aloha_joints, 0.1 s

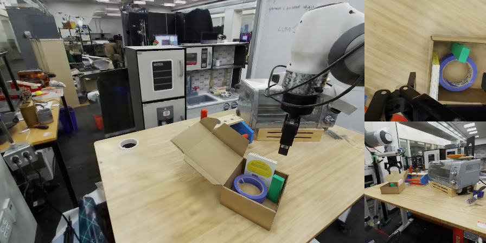R joints 10 0 7 -131 -1 132 -8, 490 148 176, -1 -2 -100, -42 91 -2, 84. Camera 266 634 475, 76 -47 -44, -52 -85 0
[0.176, -0.007, 0.126, -2.294, -0.024, 2.303, -0.141, 1.00]

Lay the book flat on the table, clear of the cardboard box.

[0.173, 0.003, 0.124, -2.273, -0.004, 2.302, -0.150, 1.00]
